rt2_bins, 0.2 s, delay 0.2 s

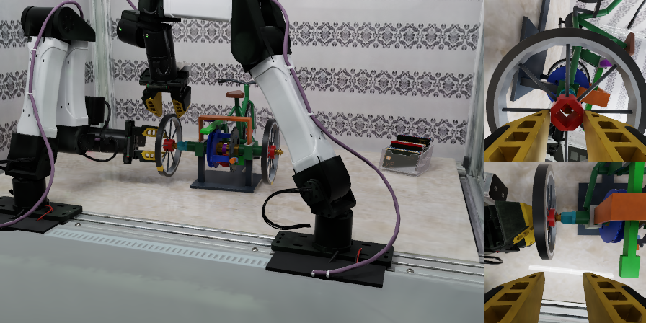R 205 90 186, 34 4 -94, 10 -99 -1, 36. L 268 137 94, 39 -92 -10, 23 -1 97, 29. Camera -865 -412 398, 92 29 -27, 30 -95 1

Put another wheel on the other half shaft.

0 128 128 128 128 128 128 158 128 128 128 128 128 128 255
